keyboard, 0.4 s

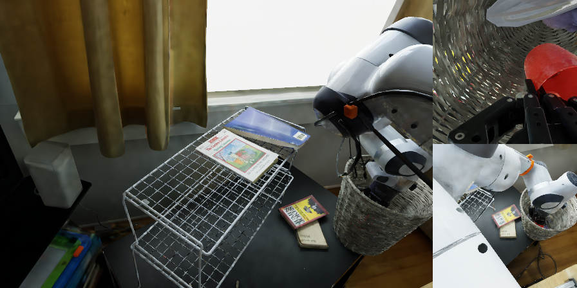R 538 728 608, -24 97 0, 60 15 -79, 4. Camera 870, 4 60 80, 100 -7 0

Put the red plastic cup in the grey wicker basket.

> x4
